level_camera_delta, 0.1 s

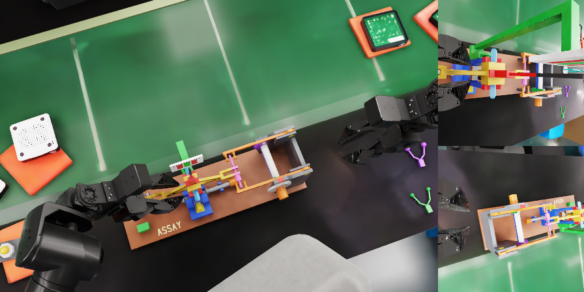R 264 935 275, -49 87 -8, -16 0 99, 23. L -92 1000 200, 66 71 24, 34 0 -94, 24. Camera 1142, 0 96 29, 100 0 0

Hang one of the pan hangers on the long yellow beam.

R500500500500500500501 L497497499500500500501
